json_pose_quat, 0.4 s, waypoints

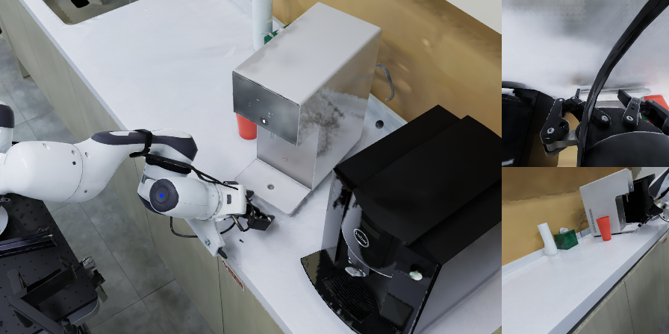R 595 -429 21, 74 0 -67, 1 100 0, 84. Camera 79 -1126 1193, 37 53 -76, 82 -57 0
{"arm": {"position": [0.595, -0.429, 0.021], "rotation": [0.404, 0.005, 0.915, 0.000], "gripper": 0.084}}

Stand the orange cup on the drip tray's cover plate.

{"arm": {"position": [0.538, -0.336, 0.064], "rotation": [0.401, 0.009, 0.916, -0.004]}}
